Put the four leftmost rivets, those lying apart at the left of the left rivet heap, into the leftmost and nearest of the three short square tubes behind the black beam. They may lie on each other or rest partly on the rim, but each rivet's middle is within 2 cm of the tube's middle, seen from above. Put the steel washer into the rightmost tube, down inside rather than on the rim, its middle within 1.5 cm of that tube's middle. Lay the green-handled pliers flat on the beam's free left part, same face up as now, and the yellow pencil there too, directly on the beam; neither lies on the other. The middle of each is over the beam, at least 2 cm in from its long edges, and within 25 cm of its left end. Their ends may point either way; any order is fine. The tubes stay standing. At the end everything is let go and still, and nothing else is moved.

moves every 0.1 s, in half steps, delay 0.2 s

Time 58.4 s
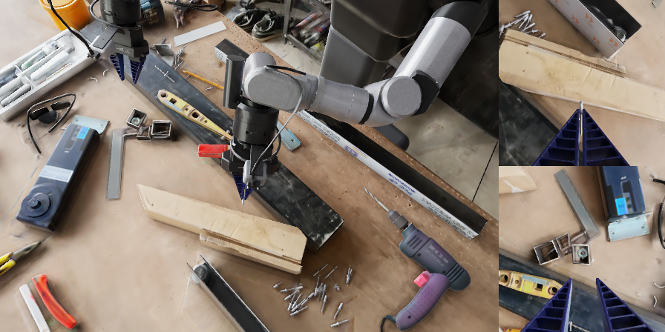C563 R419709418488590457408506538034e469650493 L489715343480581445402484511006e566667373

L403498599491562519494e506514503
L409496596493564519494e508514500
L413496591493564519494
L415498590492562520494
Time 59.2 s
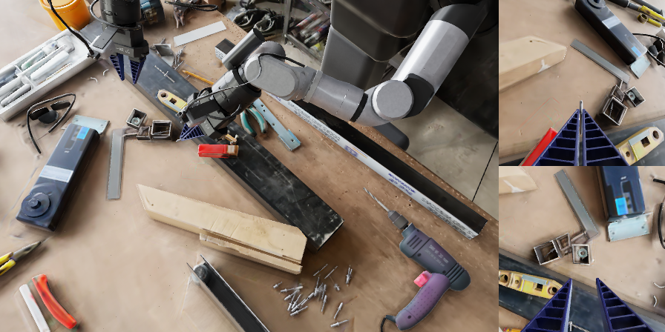C563 R419709418488590457408506538034e469650493 L451714383424563484456468584006e565673377

L428540570495540511494e460510553
L442568547497518509494
L471568525497506503494
L489548506
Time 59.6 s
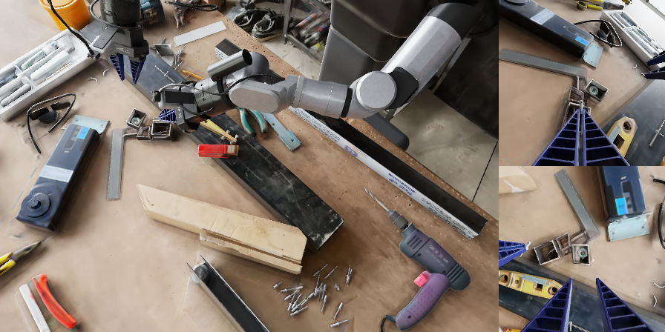C563 R419709418488590457408506538034e469650493 L436723399417555507488469594006e560675385

L494520500
L497504503
L496494502
L496494502
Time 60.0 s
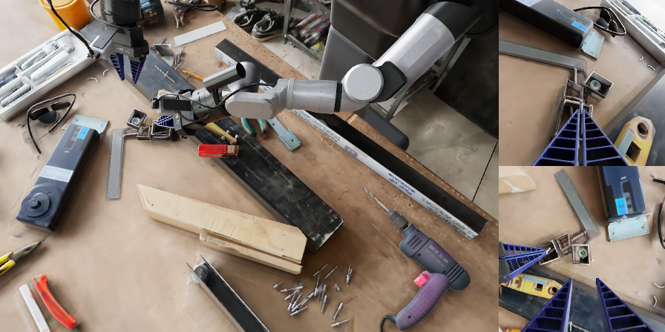C563 R419709418488590457408506538034e469650493 L435729399417555507487469594006e557677390

L496494502
L496492502
L496494502
L499496501
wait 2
